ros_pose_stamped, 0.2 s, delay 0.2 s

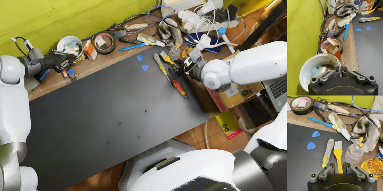R 442 -239 41, 55 15 -82, 26 -97 0, 22. L 625 120 90, 11 -70 -71, -99 -4 -11, 5. Camera 156 42 1123, 19 -9 -98, -44 -90 0
right_pose: {position: {x: 0.4419, y: -0.2389, z: 0.0413}, orientation: {x: -0.946, y: -0.123, z: -0.298, w: 0.039}}
right_gripper: {position: 0.0215}
left_pose: {position: {x: 0.6250, y: 0.1202, z: 0.0904}, orientation: {x: 0.651, y: -0.655, z: 0.310, w: 0.225}}
left_gripper: {position: 0.0050}

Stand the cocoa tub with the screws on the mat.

right_pose: {position: {x: 0.4421, y: -0.2357, z: 0.0475}, orientation: {x: -0.945, y: -0.123, z: -0.300, w: 0.041}}
right_gripper: {position: 0.0142}
left_pose: {position: {x: 0.6259, y: 0.1204, z: 0.1020}, orientation: {x: 0.646, y: -0.658, z: 0.315, w: 0.224}}
left_gripper: {position: 0.0004}
